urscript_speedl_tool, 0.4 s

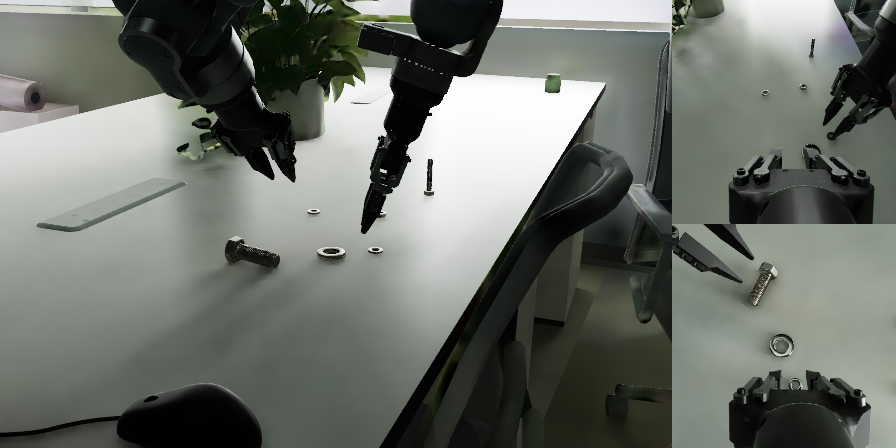R 40 312 983, -33 95 1, 4 1 100, 30. L -66 236 930, 28 71 65, 92 0 -39, 27. Camera 355, 0 31 95, 100 0 0

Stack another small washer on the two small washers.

speedl(in_tool([-0.025, 0.009, 0.000, 0.00, -0.03, 0.00]), a=5) # right
rq_move(182) # right
speedl(in_tool([0.000, 0.000, 0.000, 0.00, 0.00, 0.00]), a=5) # left
rq_move(189) # left
